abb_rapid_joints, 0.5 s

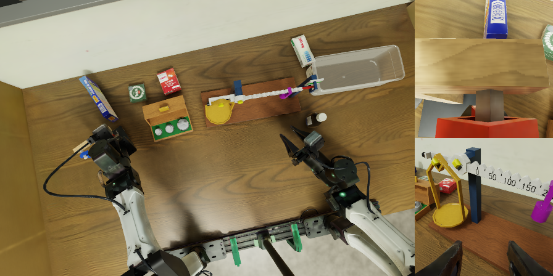R joints 15 70 22 36 -12 -5, 352 -126 195, 87 44 -23, 45 -89 0, 37. L joints 20 106 71 -9 -1 -2, 466 431 130, 65 27 -71, 39 -92 0, 14. Camera 330 135 935, 9 -1 -100, -22 -97 -1
T_ROB_R: MoveAbsJ [14.5,70.2,21.5,36.3,-12.5,-4.6], vmax, fine, tool0;
T_ROB_R: g_MoveTo 37.0;
T_ROB_L: MoveAbsJ [20.1,106.4,71.1,-9.5,-1.2,-2.3], vmax, fine, tool0;
T_ROB_L: g_MoveTo 13.8;

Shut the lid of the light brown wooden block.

T_ROB_R: g_MoveTo 36.5;
T_ROB_L: MoveAbsJ [20.1,106.8,71.3,-10.1,-1.1,-2.4], vmax, fine, tool0;
T_ROB_L: g_MoveTo 46.3;
